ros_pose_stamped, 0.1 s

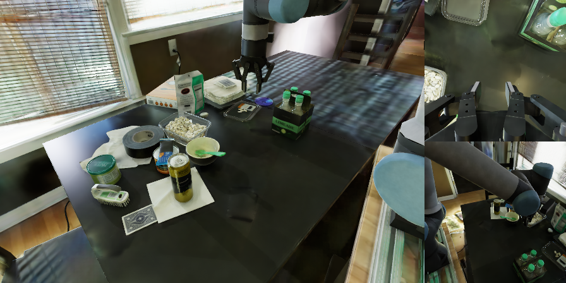R 518 -141 218, 0 0 -100, -97 -26 0, 36. Camera 192 498 526, 50 -63 -60, -80 -59 -4
pose: {position: {x: 0.5179, y: -0.1413, z: 0.2180}, orientation: {x: -0.793, y: 0.609, z: 0.001, w: 0.001}}
gripper: {position: 0.0358}

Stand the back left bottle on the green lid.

pose: {position: {x: 0.4697, y: -0.2377, z: 0.2212}, orientation: {x: -0.694, y: 0.720, z: 0.000, w: 0.001}}
gripper: {position: 0.0362}
